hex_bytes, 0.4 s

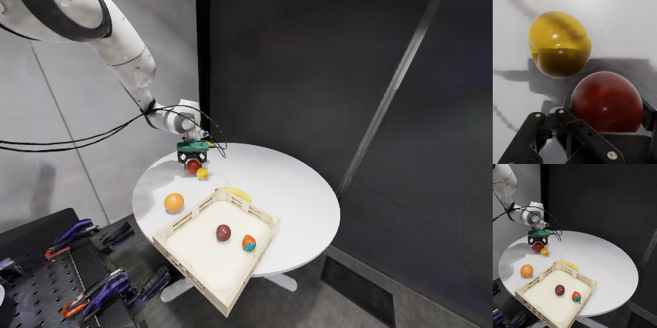R -236 451 733, 0 100 1, -97 0 -25, 71. Camera 476, 5 47 88, 99 -11 0

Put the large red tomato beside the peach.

7FE8007F27F3804803000
